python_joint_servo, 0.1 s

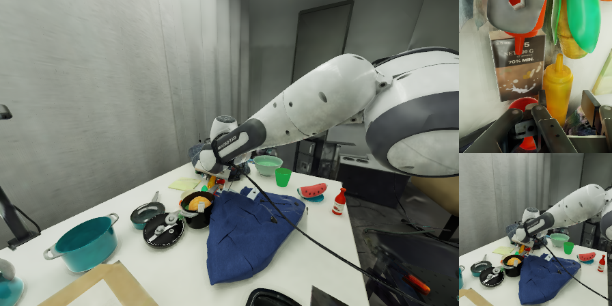R joints 13 65 -32 -66 30 149 50, 852 -143 50, 40 -20 -89, 87 39 30, 42. Camera 429 357 410, 50 -80 -33, -85 -53 -1
arm.servo_j([0.224, 1.135, -0.557, -1.158, 0.532, 2.604, 0.880])
arm.gripper.move(0.042)

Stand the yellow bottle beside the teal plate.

arm.servo_j([0.188, 1.189, -0.545, -1.053, 0.534, 2.564, 0.894])
arm.gripper.move(0.043)
